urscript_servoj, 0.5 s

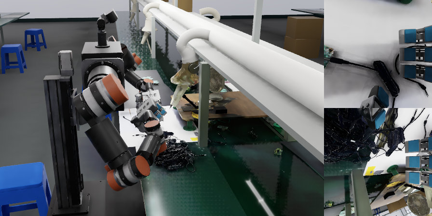R joints 122 -72 20 100 -68 22 -119, 246 -73 114, 64 10 -76, -35 -84 -40, 61, tips -100 -57 141, -113 -131 143, -88 -150 140, -61 -166 137. L joints -119 -43 -20 104 -139 -34 -67, 239 217 36, 13 9 -99, 48 -87 -1, 37, tips -101 65 136, -99 116 135, -72 129 133, -43 140 126. Camera 42 -1768 838, 13 93 -34, 99 -14 0
servoj([2.1302, -1.2578, 0.3523, 1.7522, -1.1938, 0.3850, -2.0817]) # right
rq_move(146) # right
set_thumb([-0.100, -0.057, 0.141]) # right
set_index([-0.113, -0.131, 0.143]) # right
set_middle([-0.088, -0.150, 0.140]) # right
set_ring([-0.061, -0.166, 0.137]) # right
servoj([-2.0735, -0.7477, -0.3465, 1.8104, -2.4303, -0.5905, -1.1732]) # left
rq_move(190) # left
set_thumb([-0.101, 0.065, 0.136]) # left
set_index([-0.099, 0.116, 0.135]) # left
set_middle([-0.072, 0.129, 0.133]) # left
set_ring([-0.043, 0.140, 0.126]) # left

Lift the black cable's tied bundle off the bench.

rq_move(141) # right
set_thumb([-0.100, -0.058, 0.141]) # right
set_index([-0.112, -0.131, 0.143]) # right
set_middle([-0.087, -0.150, 0.140]) # right
set_ring([-0.060, -0.166, 0.137]) # right
servoj([-2.0506, -0.7553, -0.3544, 1.7895, -2.4340, -0.6014, -1.1471]) # left
rq_move(203) # left
set_thumb([-0.101, 0.068, 0.134]) # left
set_index([-0.094, 0.107, 0.130]) # left
set_middle([-0.066, 0.120, 0.127]) # left
set_ring([-0.038, 0.131, 0.119]) # left
